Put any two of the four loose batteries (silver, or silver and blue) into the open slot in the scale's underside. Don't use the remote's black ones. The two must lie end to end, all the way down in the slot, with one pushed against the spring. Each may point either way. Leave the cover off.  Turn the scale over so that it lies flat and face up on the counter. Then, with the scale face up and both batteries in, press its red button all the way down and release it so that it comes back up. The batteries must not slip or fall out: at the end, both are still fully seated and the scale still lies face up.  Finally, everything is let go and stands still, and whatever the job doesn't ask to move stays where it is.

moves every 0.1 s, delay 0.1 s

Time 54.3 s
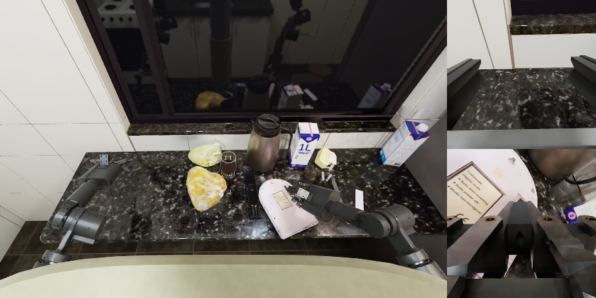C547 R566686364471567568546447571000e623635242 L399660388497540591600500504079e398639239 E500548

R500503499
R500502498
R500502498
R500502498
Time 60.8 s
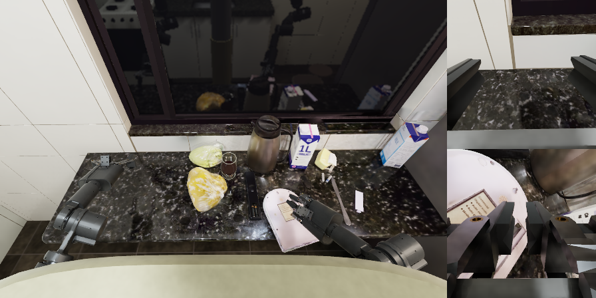C547 R562682350473557577538433563012e625632224 L399661388497540592600500503079e399639239 E500548

R504500486505499497500
R503499488505499498500e485498471
R503500488505499498508e489497474
R504500487505499499508
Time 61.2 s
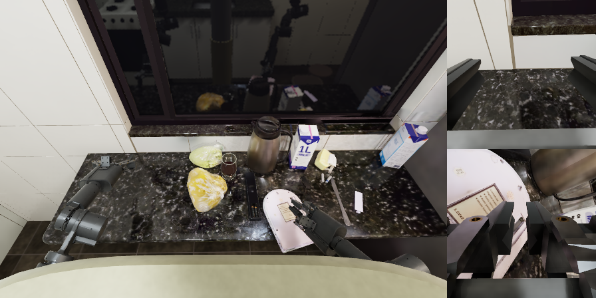C549 R564683339473552581533426559013e624632208 L399663383497540592600500503079e399641233 E500548

R504500486505498498507
R505499486505498497500
R505499486506499497500e498493480
R504500488505499498500e497494482
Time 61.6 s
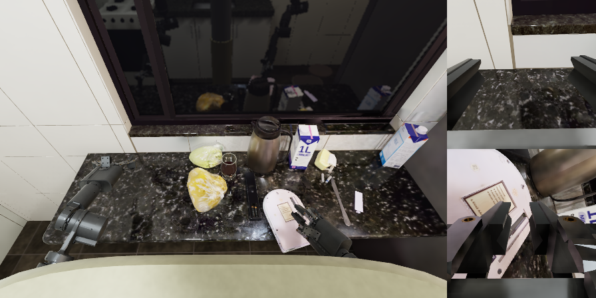C549 R565683334472546584530421553018e624629201 L399664383497540592600500504079e399641233 E500548

R503500487504499498508
R503499487505499498508
R504500486506498497507
R504499486506498497500
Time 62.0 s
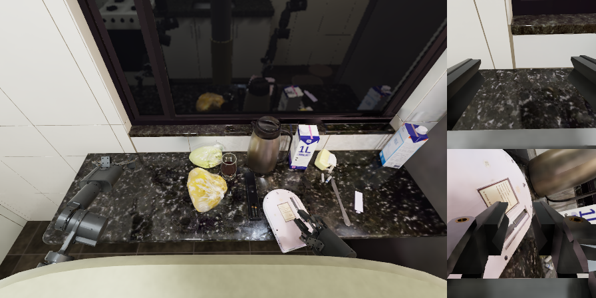C549 R567683328472541587526416548024e624626194 L399664383497540592600500504079e399641233 E500548

R504499487505499498500
R504500488504499498500
R503499488505498498508
R503499487506498497508
